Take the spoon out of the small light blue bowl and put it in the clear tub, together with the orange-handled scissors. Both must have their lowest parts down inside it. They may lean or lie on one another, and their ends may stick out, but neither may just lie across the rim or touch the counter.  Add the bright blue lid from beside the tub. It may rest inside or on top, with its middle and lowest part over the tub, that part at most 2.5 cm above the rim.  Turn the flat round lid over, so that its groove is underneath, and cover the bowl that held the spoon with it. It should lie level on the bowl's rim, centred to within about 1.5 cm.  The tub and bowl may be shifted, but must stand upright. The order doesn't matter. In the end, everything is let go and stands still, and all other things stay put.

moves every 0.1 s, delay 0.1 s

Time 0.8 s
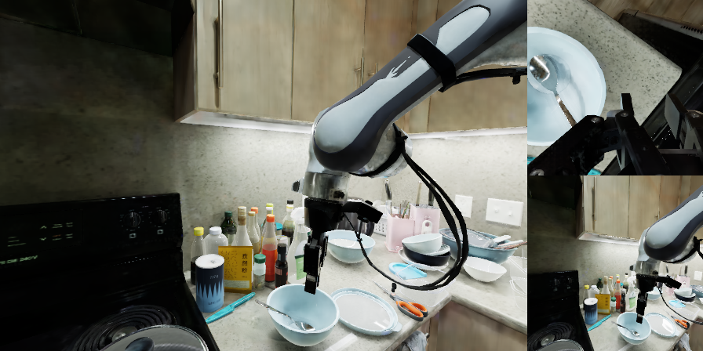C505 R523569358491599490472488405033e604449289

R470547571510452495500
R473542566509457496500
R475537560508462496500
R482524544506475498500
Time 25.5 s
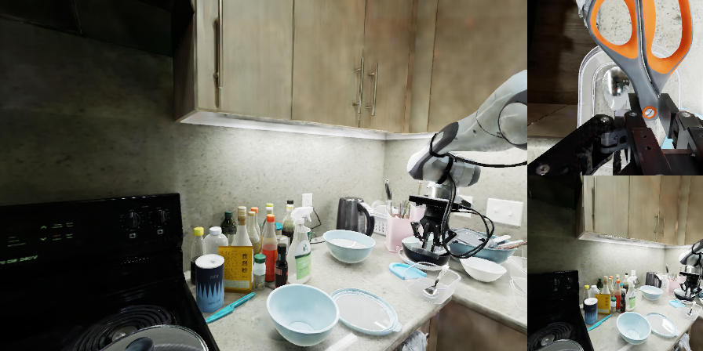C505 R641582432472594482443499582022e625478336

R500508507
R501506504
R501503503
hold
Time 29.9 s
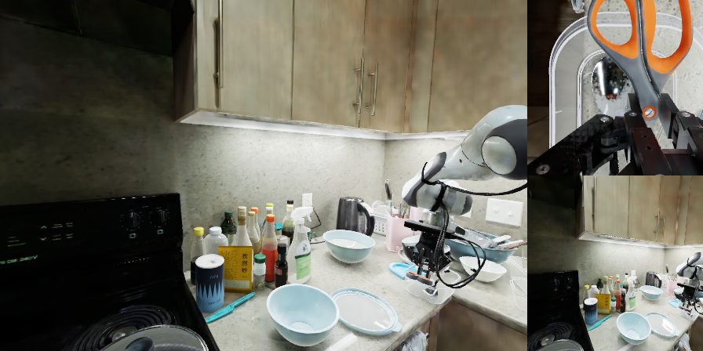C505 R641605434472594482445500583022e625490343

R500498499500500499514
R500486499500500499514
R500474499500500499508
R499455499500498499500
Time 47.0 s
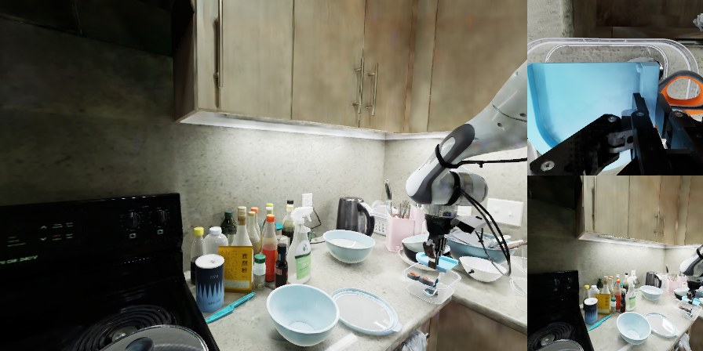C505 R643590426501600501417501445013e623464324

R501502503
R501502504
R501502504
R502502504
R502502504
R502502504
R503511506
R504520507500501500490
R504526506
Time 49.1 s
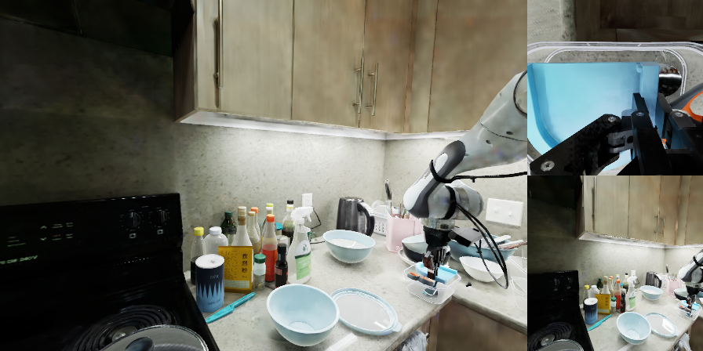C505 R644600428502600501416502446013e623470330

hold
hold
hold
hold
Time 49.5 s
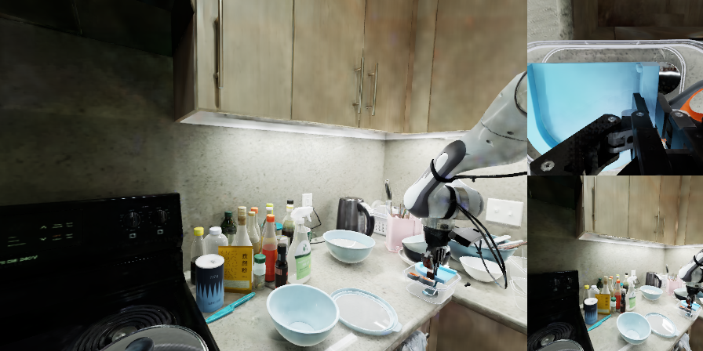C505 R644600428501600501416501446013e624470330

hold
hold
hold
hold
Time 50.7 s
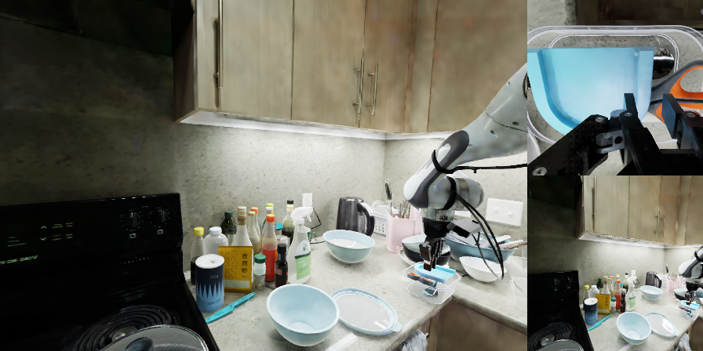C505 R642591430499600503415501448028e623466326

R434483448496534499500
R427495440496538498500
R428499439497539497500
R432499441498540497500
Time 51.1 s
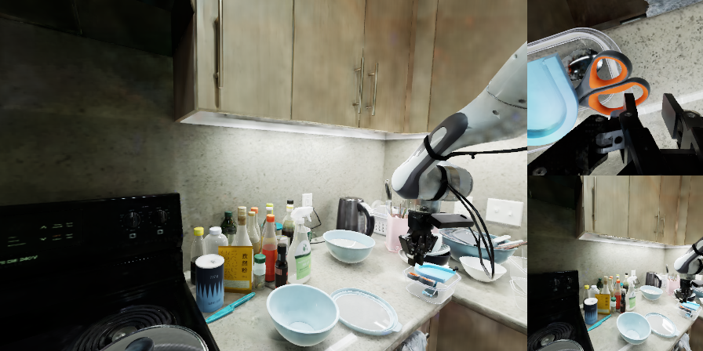C505 R621586420498600500403498477028e617459318

R438503445499539497500
R444507449500537497500
R465521462501527497500
R484534474501518497500
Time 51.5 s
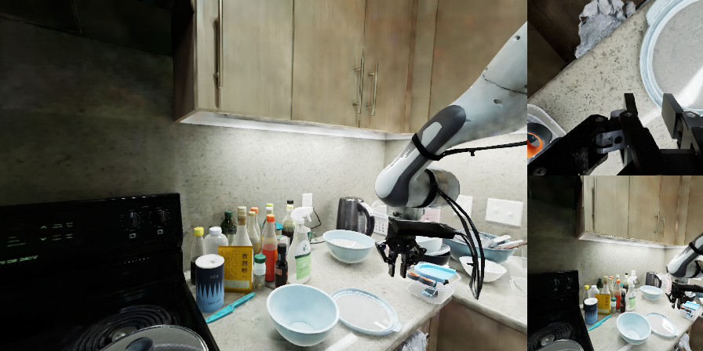C505 R597589405498600499401498517028e611456311

R500539485501510497500
R506540492500506497500
R505529497500504498500
R502518499500504499500
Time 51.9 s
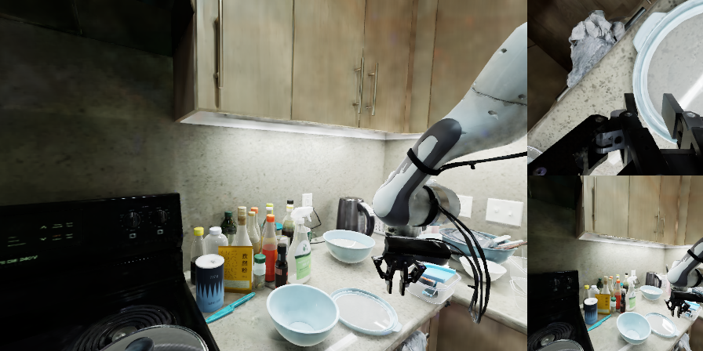C505 R597599401500600499403500523028e608457312

R500508501501503499500
R499502501
R498500501
hold
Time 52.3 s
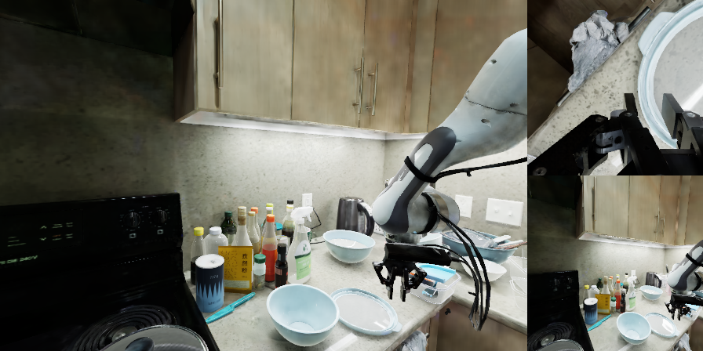C505 R598601401500600499403501524028e607458314

hold
hold
hold
hold
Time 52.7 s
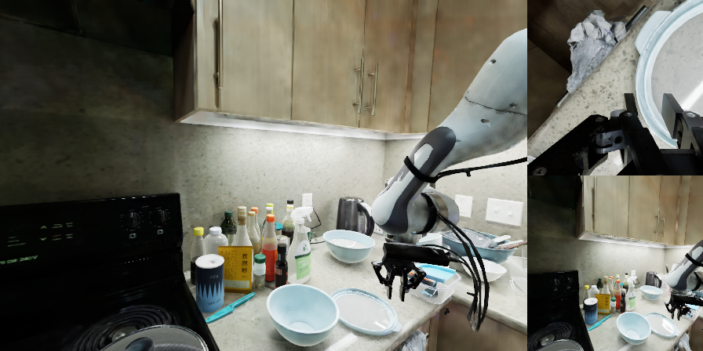C505 R597601401500600500403500526028e607458313

hold
R502501499
R503501499
R503501499
R502512499500498500510
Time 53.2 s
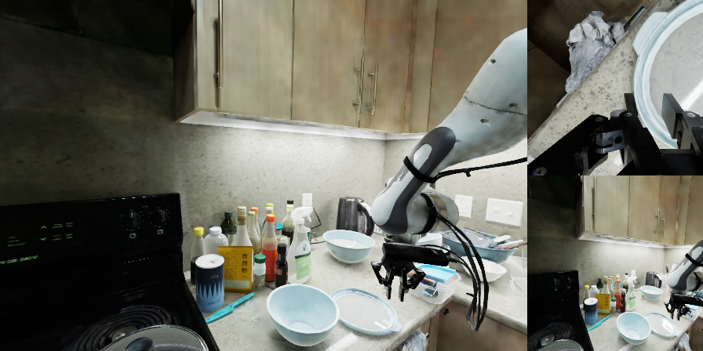C505 R597601401500600500403500526028e606459314

R500524500500497500510
R499532500500496500507
R498537500500496500500
R497531501499497501500
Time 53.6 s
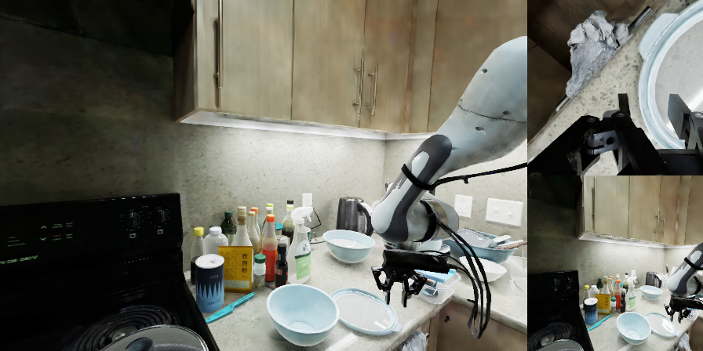C505 R597608400502600500403502524038e605461316

R498523502
R497512505499499503500
R497504507500499503500
R497500507500499503500
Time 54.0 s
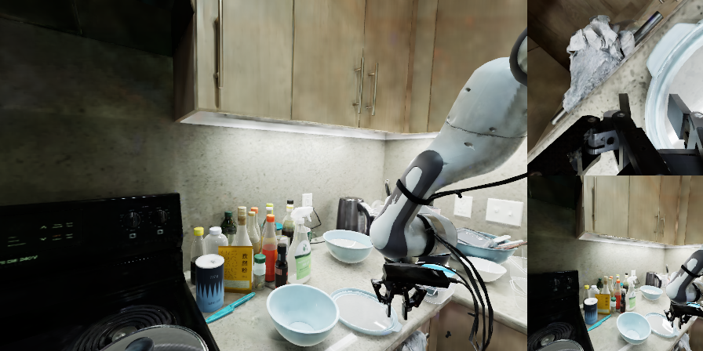C505 R597614399503600500403503523038e603464320

R496499506500499503500
R496499506500499503500
R496500505500499503500
R497500504
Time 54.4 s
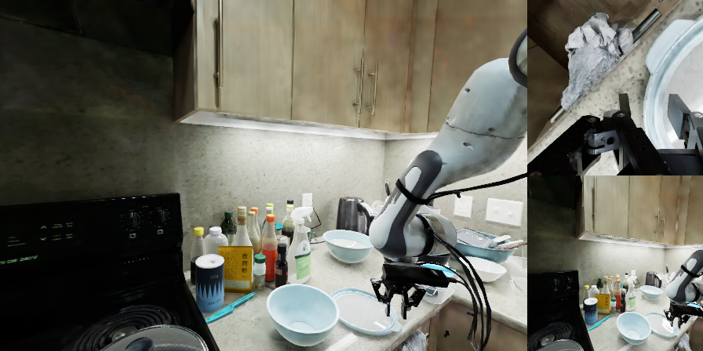C505 R597614400502600500403502523038e603464320

R499501503
hold
hold
hold
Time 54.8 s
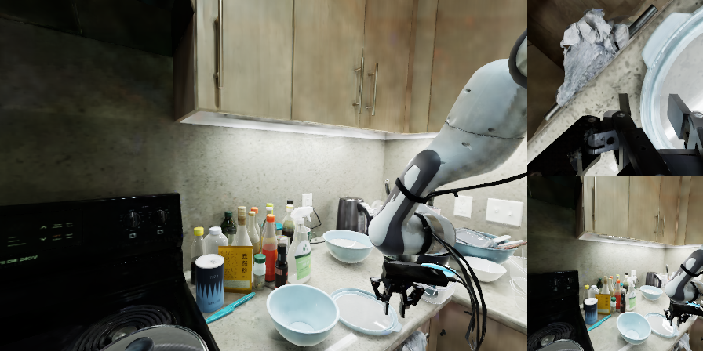C505 R597614401501600500403501523038e604465320

hold
hold
hold
hold
R500499499499500500462
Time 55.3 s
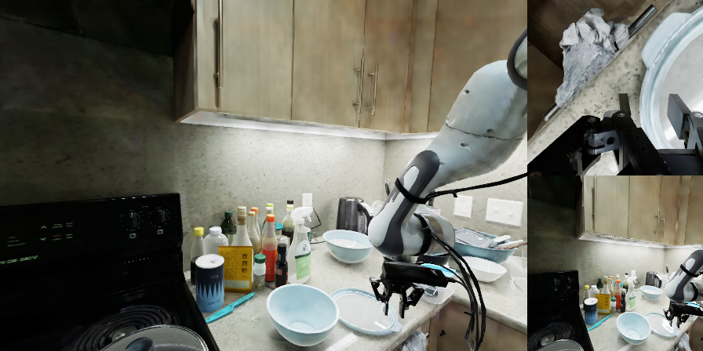C505 R597614401501600500403501522038e604465321

R500500499499500500462
R500499499499500500465
R500499499499500500475
R500499499499500500485
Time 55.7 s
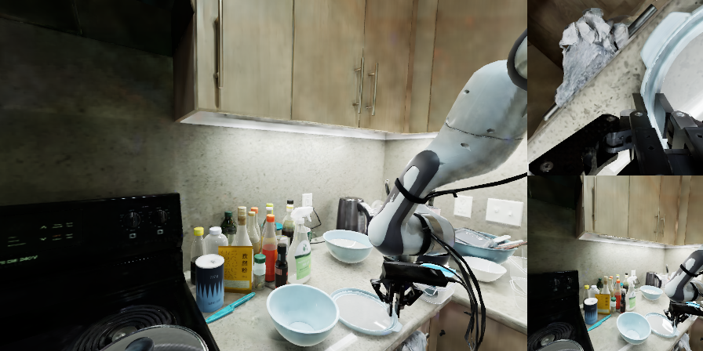C505 R596614401501600500403501522014e604465321

R500498499499500500486
R501493498500497500486
R502488497500494500490
R504488492500480500490
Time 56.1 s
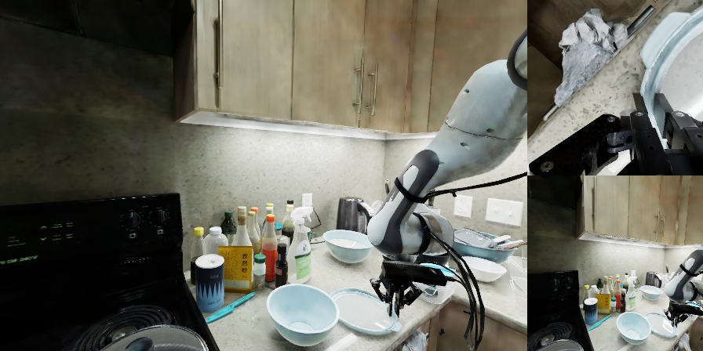C505 R596614401501600500402501521014e604465321

R505488486500466500490
R505492483500461500490
R505496480500462500490
R504500483501474499490
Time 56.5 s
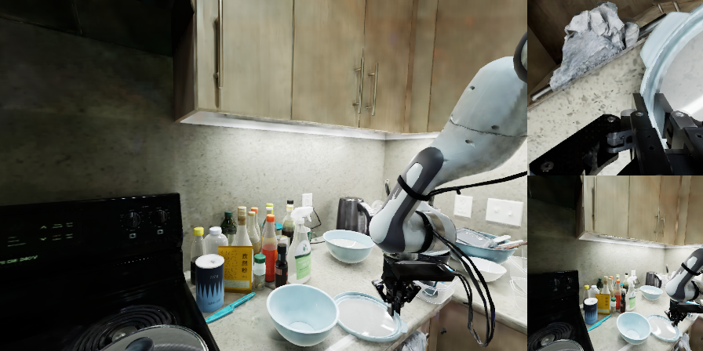C505 R597613399499600498401499488014e606464320

R503503487501484499490
R503502491502491499490
R503501493502495499490
R504501494503496498490
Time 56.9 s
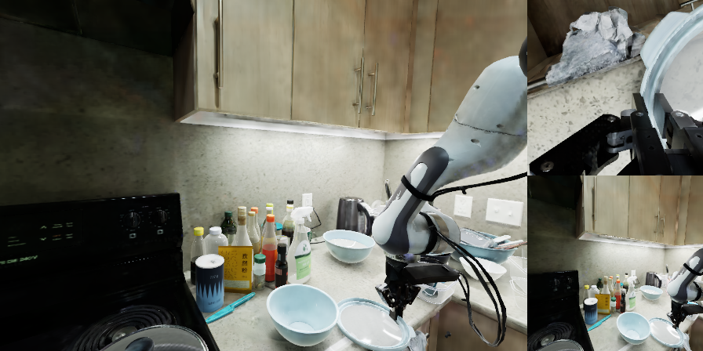C505 R596613397499600497403498477014e608463320

R504501494503497498490
R504501495503497498490
R504501494502497498490
R504500494
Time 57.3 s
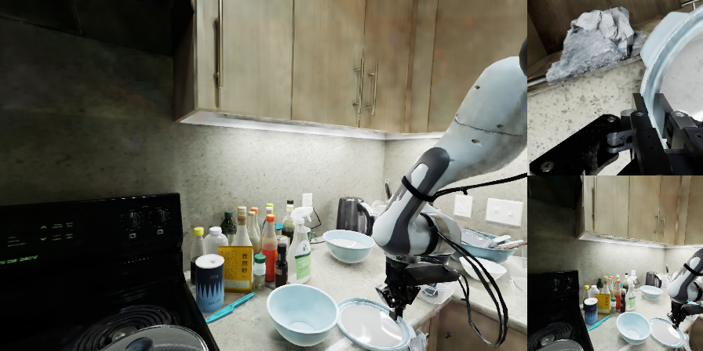C505 R597614397500600499403499475014e608463320

R503500495
R502499497
hold
hold
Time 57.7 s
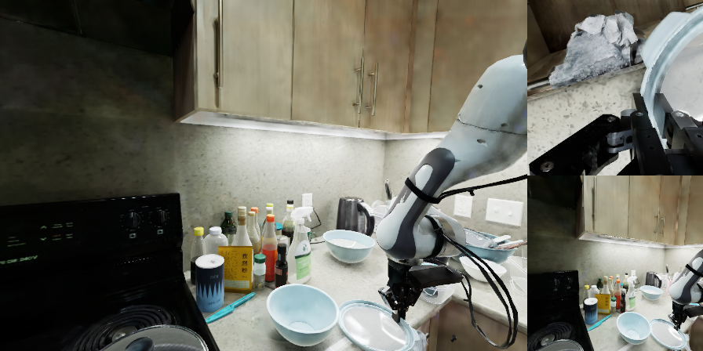C505 R598614396501600499404500473014e608463320

hold
R499500502
R499500502
R499500502
R499500502
R499500502
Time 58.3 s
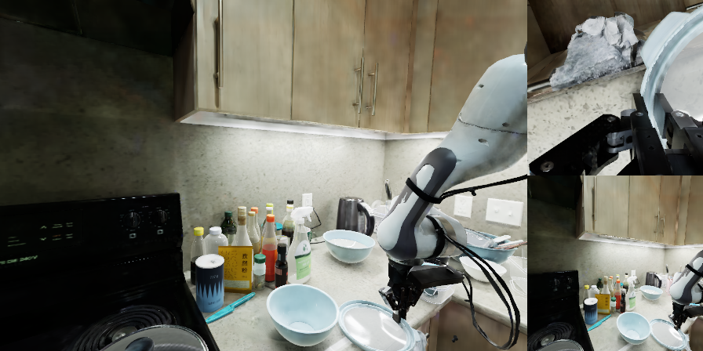C505 R598614396501600499403501474014e608462319

R499500502
R499500502
R499499502501501500520
R499498502501500500520
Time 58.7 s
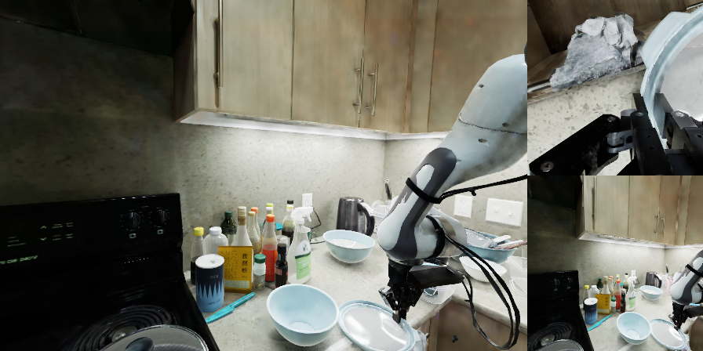C505 R598614396501600499403501475014e608462319

R499491502500500500520
R499484501500500500512
R499472500500501502500
R500462499500503503500
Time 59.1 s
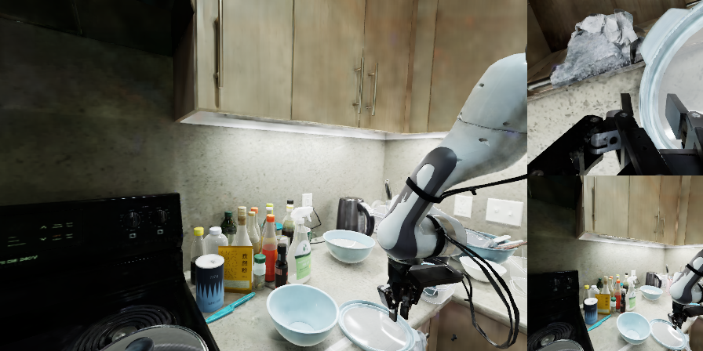C505 R597612397500600501403501475034e609461318

R502460495499512511500
R504462491499522519500
R506469488499528525500
R506475487499529528500
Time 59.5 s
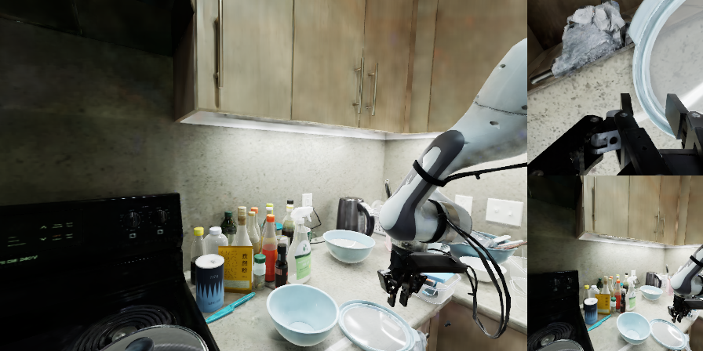C505 R598603399487599504401488494034e614457314

R505480486500529530500
R503482486501528532500
R503487480504521536500
R505491476508515539500
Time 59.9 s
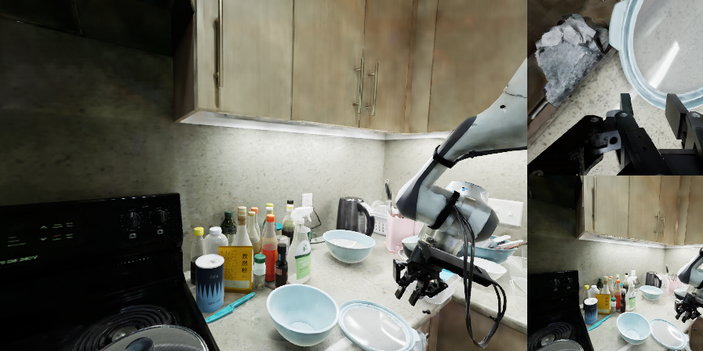C505 R601600395461591512412459525034e622455311

R508496472512508541500
R511499471516504542500
R513501473518502542500
R515505475520501542500
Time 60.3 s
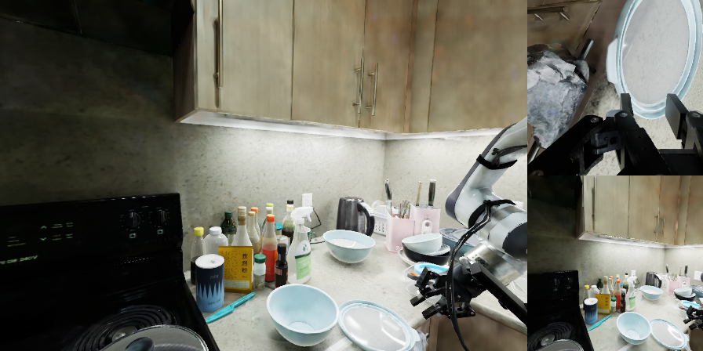C505 R605600384429566523439425525034e633456312

R514508481519502538500
R513510487517503534500
R508508499513503523500
R504505508510501513500
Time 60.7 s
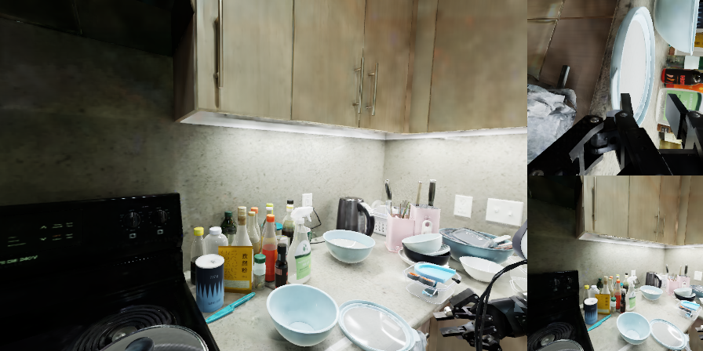C505 R609602375411534531469406516034e646464320

R501501512507500506500
R499496513506499502500
R500494511505499501500
R500495509505499501500
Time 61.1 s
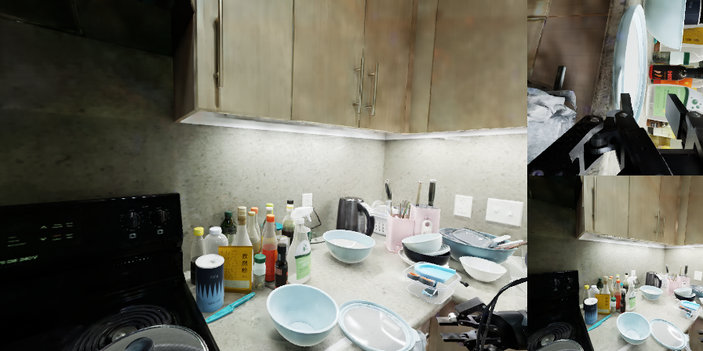C505 R609603376410530532473405513034e651469323

R500497507504500501500
R501499504
R501502501
R501502501
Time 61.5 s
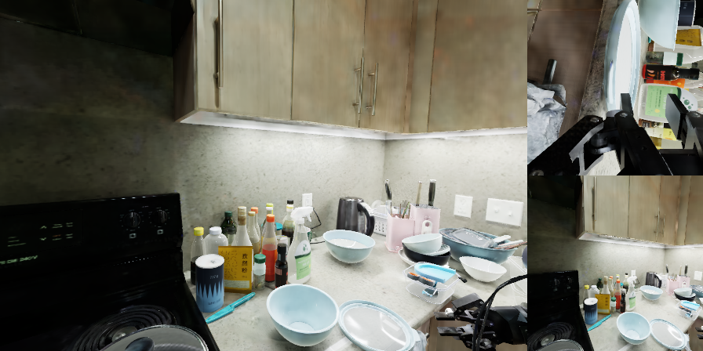C505 R609602378409528532474404509034e651469324

R501502501
R501501502
R500501502
hold
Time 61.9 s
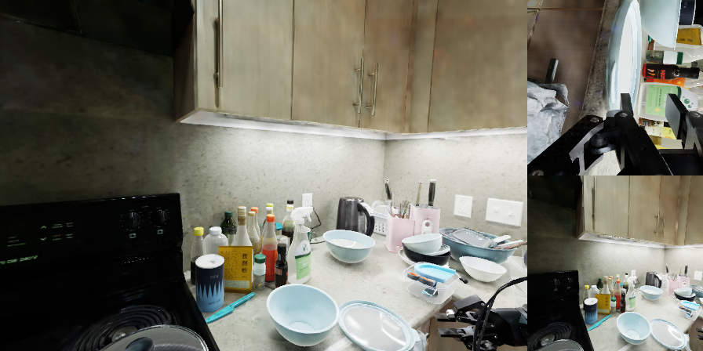C505 R609602378410527533474404510034e651470324

hold
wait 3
R498505501501500502500
R496511501502500505500
R493520502503500509500
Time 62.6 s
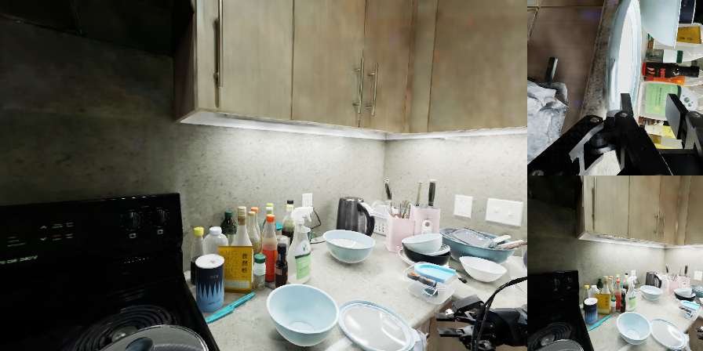C505 R609602378410527533475404509034e651471325

R492528503504500512500
R490528505504500511500
R490526506504500510500
R489518508503501507500
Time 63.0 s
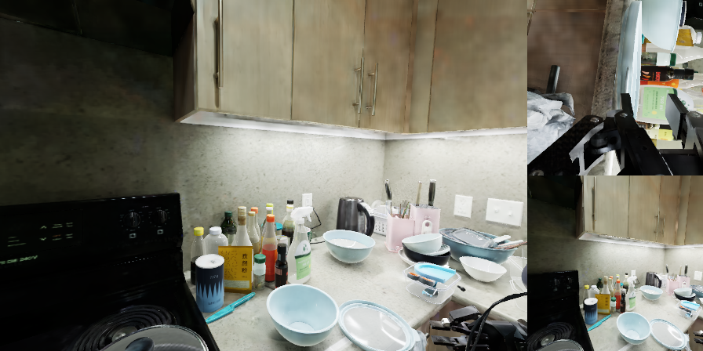C505 R605610378407517533484401506034e654480331

R488509509502501505500
R489503510501501503500
R490499509
R491498507
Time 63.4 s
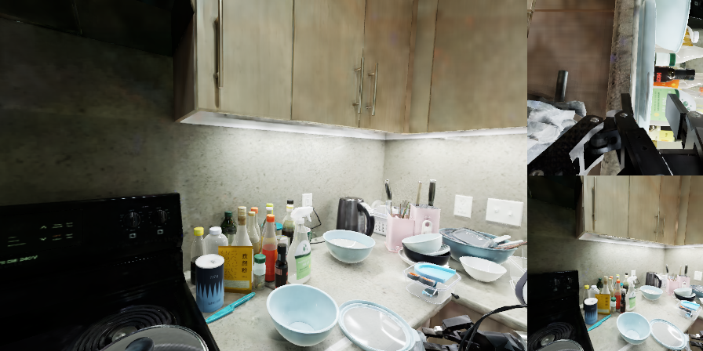C505 R602613380407513534488401505034e656486335

R491498506
R491500504
R492501504
R494502502
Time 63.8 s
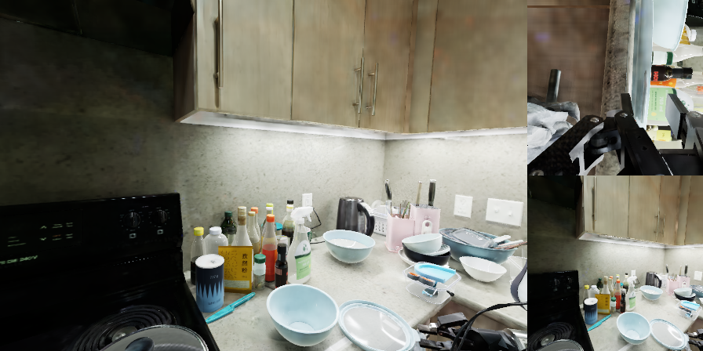C505 R600612381407512535489401504034e655487335

R495502502
R496502501
R497502501
R497502501
R497502501
R498502501
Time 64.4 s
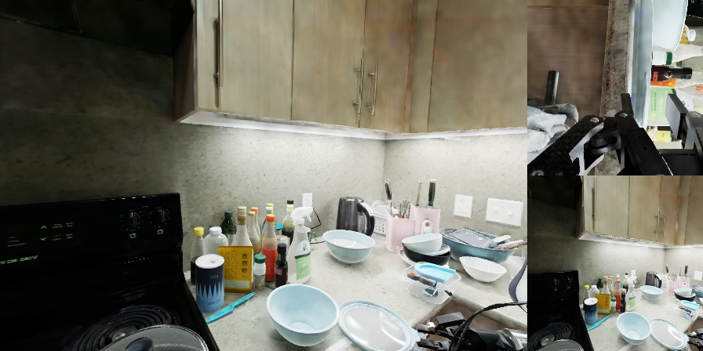C505 R599612381407511534489401504034e655487335

R499502501
hold
hold
hold
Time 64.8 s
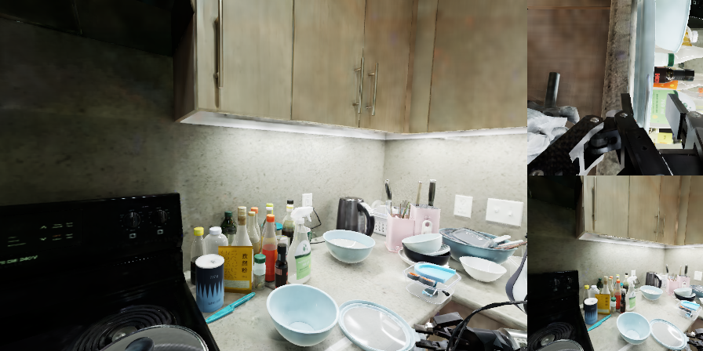C505 R599613381407513534488401504034e655487335

hold
hold
hold
hold
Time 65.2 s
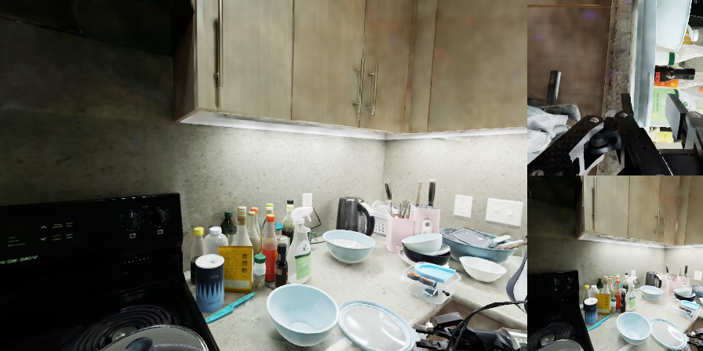C505 R599613382407512535488401504034e656487335

hold
hold
hold
R499500499500499500466
R500501499500499500466
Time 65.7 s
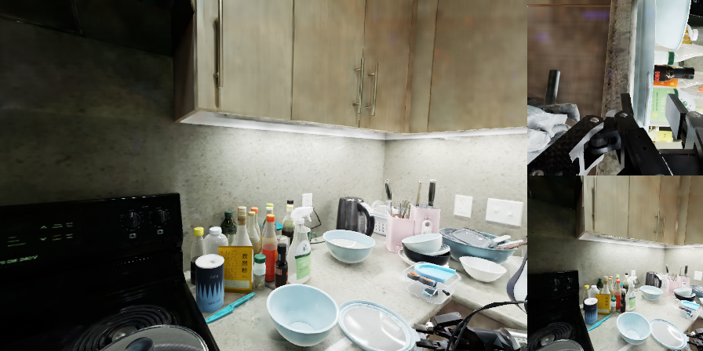C505 R599613382407512535488401504032e656487335

R500500499500499500468
R500500499500499500479
R500499499500499500488
hold
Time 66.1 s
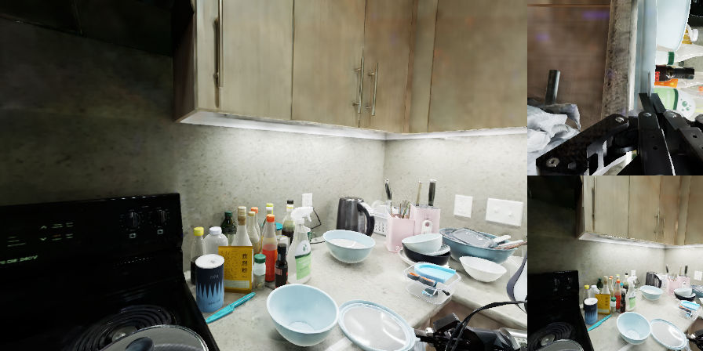C505 R599613382407512535488401504004e656487335

R500495499
R500491499
R500478499
R501464499
R501456498
R501451497
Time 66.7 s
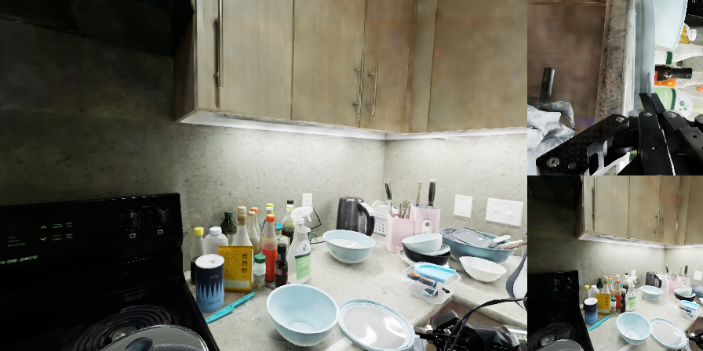C505 R599609383407512535488401504003e655484333

R500459495
R499470493
R499479492
R498486492
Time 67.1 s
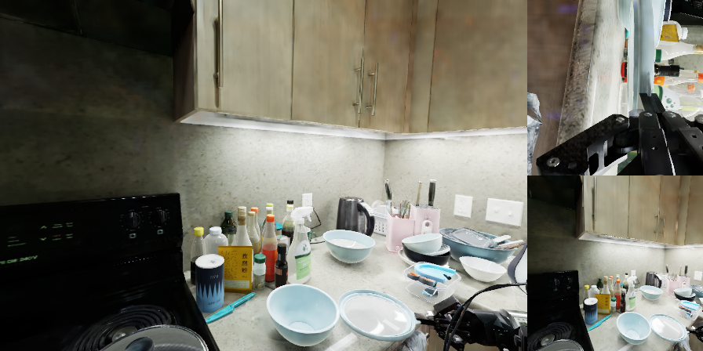C505 R600602383407513535487401503003e653478330

R499488493
R499489494
R500489496
R500490497
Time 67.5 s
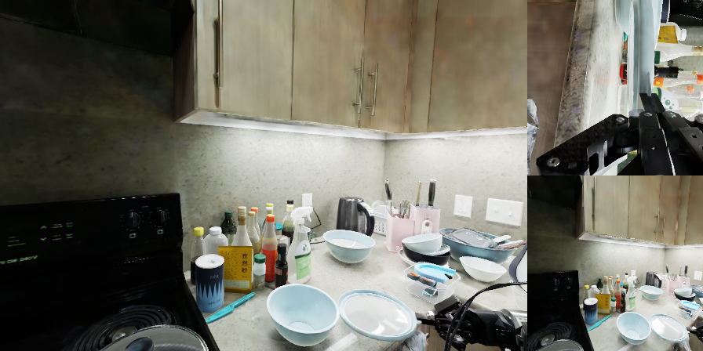C505 R599601382407513534488401504003e653476329

R501492498
R501495499
hold
hold
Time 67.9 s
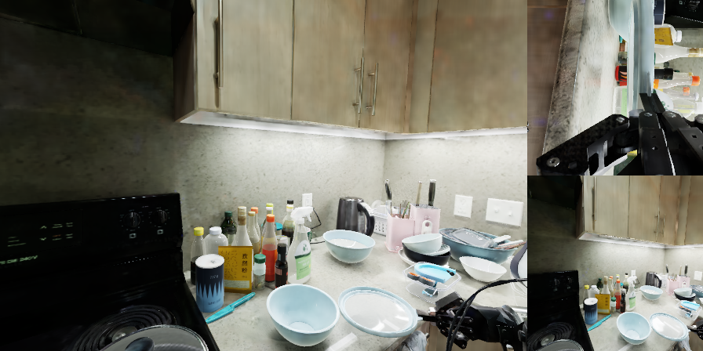C505 R599598382407513534488401504003e652475328

R500502500
R500503500
R501503500
R500503500
R500503500
R500502500
R499502500
R499502500
R500491500490501504497
R501479500480503507497
R502462501467504512497
